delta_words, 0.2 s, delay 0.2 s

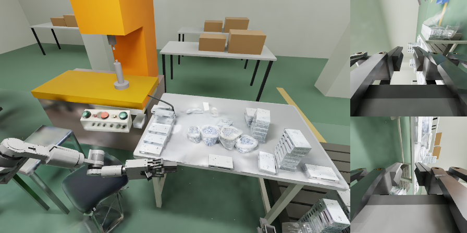R 330 718 246, 26 46 85, 13 -89 44, 28. L -8 633 453, 100 0 8, 0 100 0, 22. Base. Camera 829, 0 61 79, 100 0 0

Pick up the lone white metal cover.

R right 0 tipaway 0 open 1 L right 0 open 2 B520503504
